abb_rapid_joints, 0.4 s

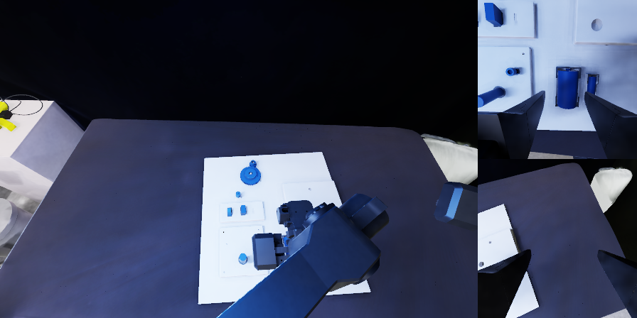R joints -24 76 71 -53 -2 -3, 307 -379 199, 50 -18 -85, -34 -94 0, 85. L joints -55 122 101 -63 -8 -59, 268 -93 65, 18 0 -98, 7 -100 1, 50. Camera 186 22 548, 55 2 -84, 1 -100 -1
T_ROB_R: MoveAbsJ [-24.0,76.1,70.7,-52.7,-2.5,-3.2], vmax, fine, tool0;
T_ROB_R: g_MoveTo 85.3;
T_ROB_L: MoveAbsJ [-55.3,122.3,101.1,-63.3,-8.5,-58.8], vmax, fine, tool0;
T_ROB_L: g_MoveTo 50.2;

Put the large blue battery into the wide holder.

T_ROB_R: g_MoveTo 86.0;
T_ROB_L: MoveAbsJ [-53.9,118.0,97.7,-63.1,-9.4,-57.3], vmax, fine, tool0;
T_ROB_L: g_MoveTo 86.0;
